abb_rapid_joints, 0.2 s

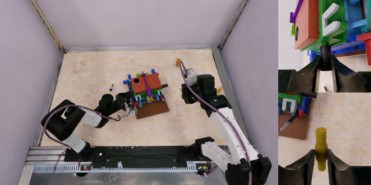R joints 11 54 49 -39 -9 -10, 259 -231 176, 67 30 -68, 41 -91 1, 22. L joints -35 93 20 57 16 68, 318 64 83, 61 -75 -26, -50 -11 -86, 19. Camera -159 -17 945, 49 3 -87, 0 -100 -3
T_ROB_R: MoveAbsJ [11.4,53.6,49.1,-39.1,-8.7,-9.6], vmax, fine, tool0;
T_ROB_R: g_MoveTo 21.6;
T_ROB_L: MoveAbsJ [-35.0,93.2,20.1,57.4,15.8,67.8], vmax, fine, tool0;
T_ROB_L: g_MoveTo 18.6;

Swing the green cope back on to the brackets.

T_ROB_R: g_MoveTo 0.0;
T_ROB_L: MoveAbsJ [-32.1,86.9,26.0,43.1,20.3,63.6], vmax, fine, tool0;
T_ROB_L: g_MoveTo 18.7;
